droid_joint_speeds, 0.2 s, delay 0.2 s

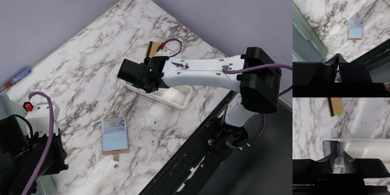R joints 25 101 70 -46 37 97, 363 -215 76, 41 -46 -79, -90 -31 -29, 29. L joints -25 98 108 -76 6 14, 320 152 243, 32 -26 -91, -64 -77 -1, 0. Camera 149 3 752, 21 -22 -95, -72 -69 0

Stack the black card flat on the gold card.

[-0.01, 0.00, -0.01, 0.03, 0.00, -0.02, 0.68, 0.00, 0.00, 0.00, 0.00, 0.00, 0.00, 1.00]
